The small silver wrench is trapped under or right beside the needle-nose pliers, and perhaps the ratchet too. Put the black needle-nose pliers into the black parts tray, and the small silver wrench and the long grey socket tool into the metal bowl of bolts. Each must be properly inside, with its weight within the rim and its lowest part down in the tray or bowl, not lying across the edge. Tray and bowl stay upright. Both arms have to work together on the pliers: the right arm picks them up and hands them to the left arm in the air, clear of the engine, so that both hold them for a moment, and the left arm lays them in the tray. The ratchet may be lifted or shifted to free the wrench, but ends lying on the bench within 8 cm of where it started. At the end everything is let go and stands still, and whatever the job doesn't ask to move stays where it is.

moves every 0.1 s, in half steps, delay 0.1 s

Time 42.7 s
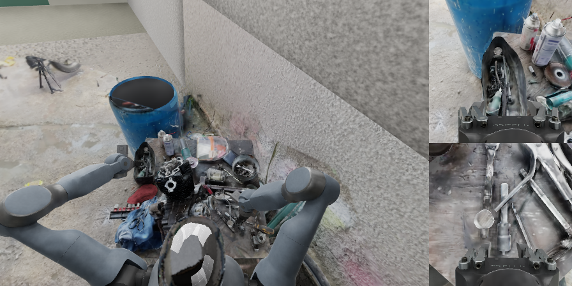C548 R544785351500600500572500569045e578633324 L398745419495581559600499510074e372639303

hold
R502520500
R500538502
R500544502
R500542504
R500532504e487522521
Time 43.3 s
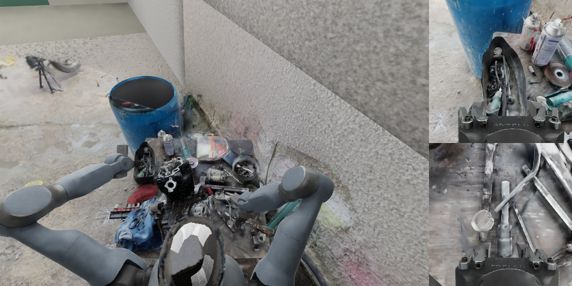C548 R544793351500600500572500569045e576637328 L398745419495581559600499510074e372639303

R500522502
R502512502500502500460
R502506500500502500460
R502502502500500500467
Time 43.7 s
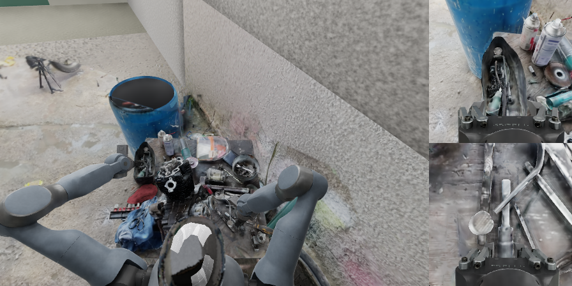C548 R544795351500600500573500569027e576640330 L398745419495581559600499510074e372639303

R502502502500500500474
R502502502500500500474
R500502502500500500474
R509498477500512500490
R517496455500524500490
R524492432498532500490
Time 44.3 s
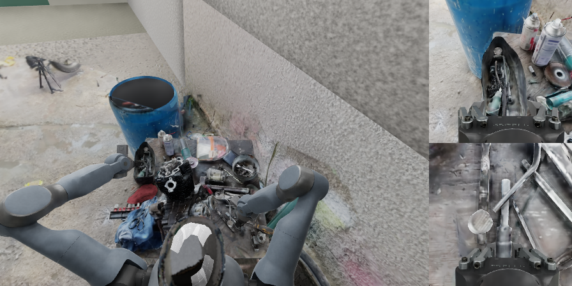C548 R546795347501600500578500562027e578639329 L398745419495581559600499510074e372639303

R521490430500534500490
R518474437498526500490
R514458445498520502490
R513412481502512502490e532432414
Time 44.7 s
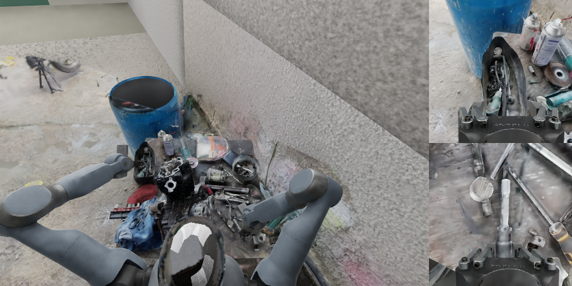C548 R550791335500600499589500545027e584633320 L398745419495581559600499510074e372639303

R510376501
R508382560506498500490
R512406593508494497490
R519446633512492497490
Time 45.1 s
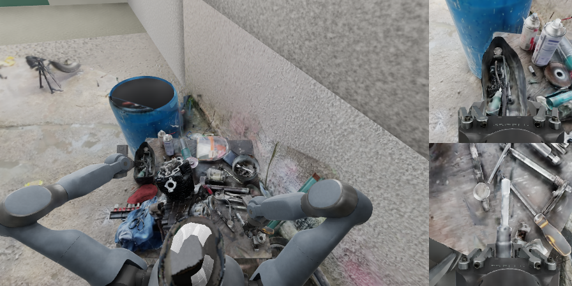C548 R552769341501600499589500545027e585622307 L398745419495581559600499510074e372639303

R522478649514488497490e454496535
R524496653514488497490e444506556
R526498653516488495490
R526500653516490495490
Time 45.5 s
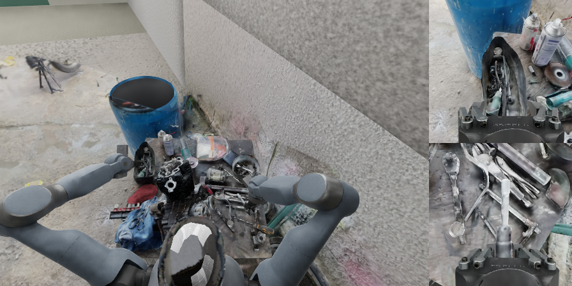C548 R557767370502600509585494553027e578622313 L398745419495581559600499510074e372639303

R522498649514488497490e464532556
R522496651514488497490e460534557
R528496654516488495490
R526496653516488495490
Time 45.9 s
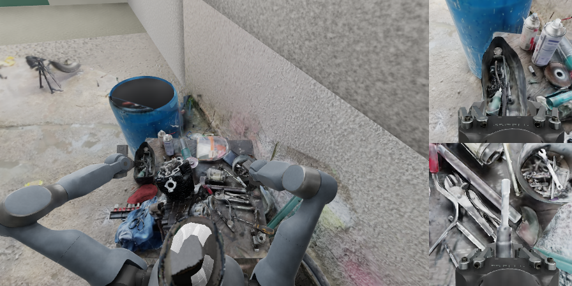C548 R561768398503598517579487560027e572630324 L398745419495581559600499510074e372639303

R522496653514488497490
R520494655514488497490
R524494655516488497490
R519516631514490497490
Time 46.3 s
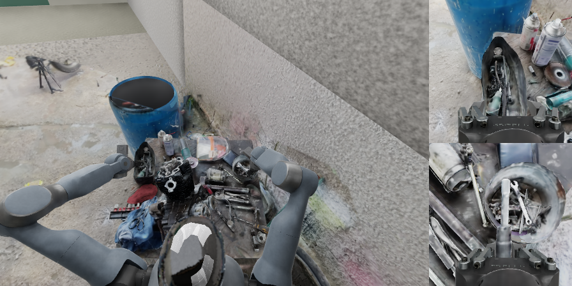C548 R564769427503597525572481566027e568643335 L398745419495581559600499510074e372639303

R517538607512494497490
R510564563506496498490e502588536
R506576534e510580525
R503566514
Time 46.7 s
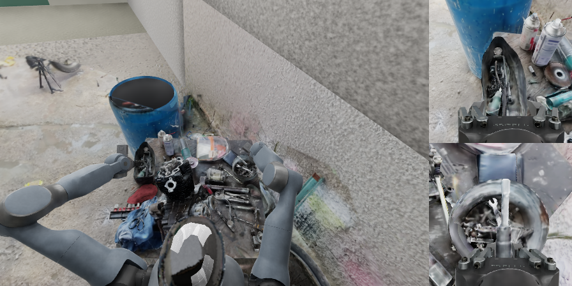C548 R566781441503595530570477568027e566659343 L398745419495581559600499510074e372639303

R505548508
R503516510
R501500508
R499494508
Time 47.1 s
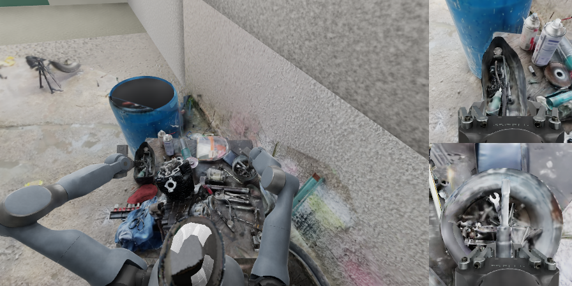C548 R567788441503595530570477568027e567665344 L398745419495581559600499510074e372639303

R498496506
R498496504
hold
hold
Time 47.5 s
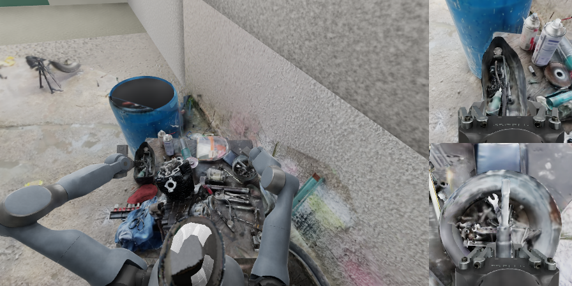C548 R567787441503595530570476568027e567665344 L398745419495581559600499510074e372639303

R500498502500500500514
R500498502500500500514
R500500500500500500512
R500502498
hold
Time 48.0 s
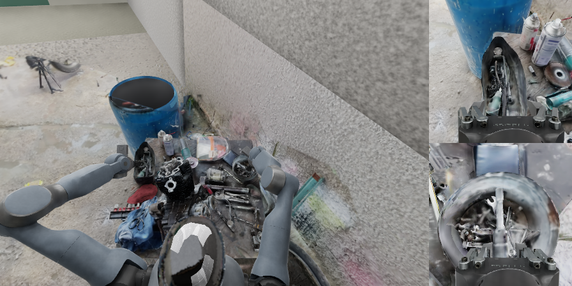C548 R567787442503595530570476567040e567665344 L398745419495581559600499510074e372639303

hold
hold
R499474490
R499446480
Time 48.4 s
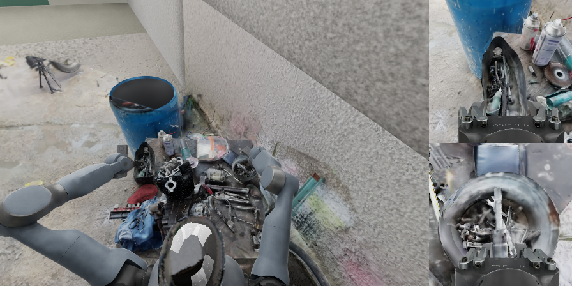C548 R566786441503595530570477568040e567662343 L398745419495581559600499510074e372639303

R500418468502502500507
R499414454500502500507
R491410430498500502526
R489408417498500502523
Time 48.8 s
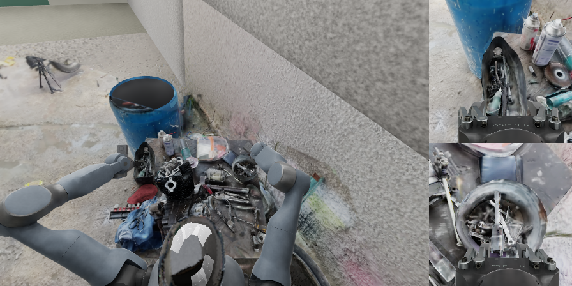C548 R565767433503595531570476567052e570647336 L398745419495581559600499510074e372639303

R491428422498500500527
R490450439498500500516
R496480462498500500509
R501494486
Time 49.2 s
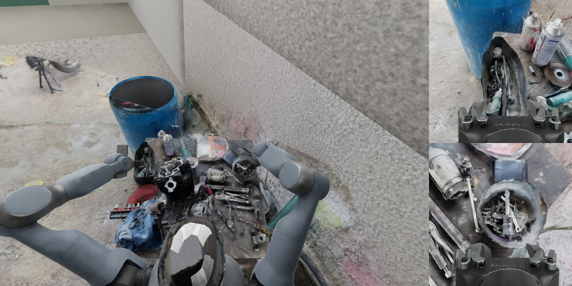C548 R563755422503595531570476567079e573634327 L398745419495581559600499510074e372639303

R502504494
R502502496
R502502498
hold
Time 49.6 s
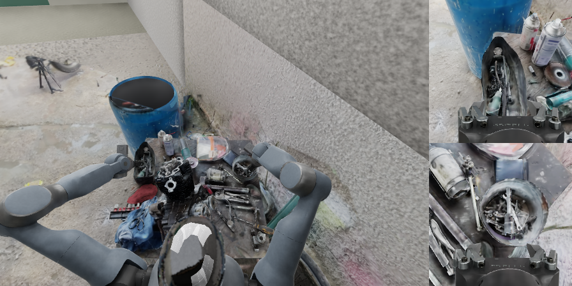C548 R563756422503595531570476568079e574633326 L398745419495581559600499510074e372639303

hold
hold
hold
hold
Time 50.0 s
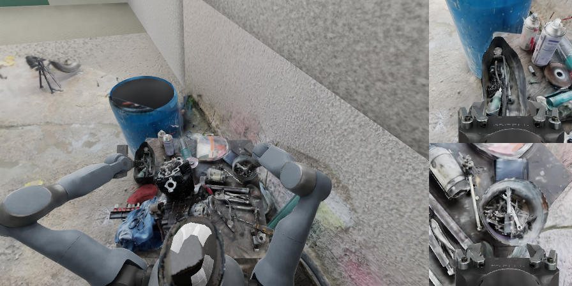C548 R564756421503595531570476567079e574633326 L398745419495581559600499510074e372639303

hold
hold
hold
hold
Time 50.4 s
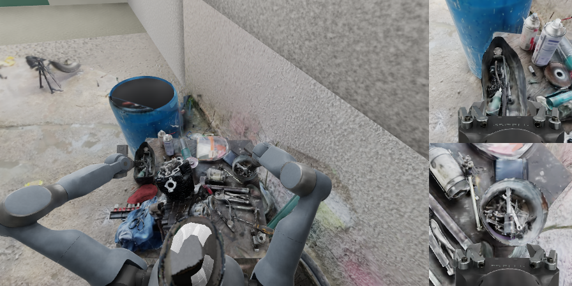C548 R564756422503595531570476567079e574633326 L398745419495581559600499510074e372639303

hold
hold
hold
hold
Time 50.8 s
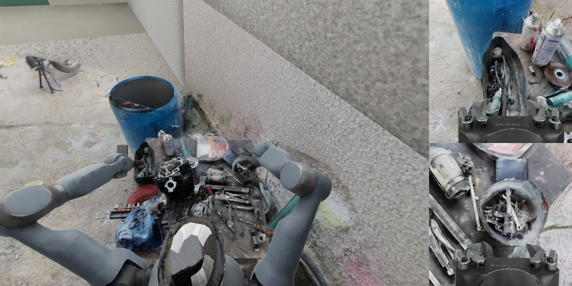C548 R564756422503595531570476567079e574633326 L398745419495581559600499510074e372639303

done
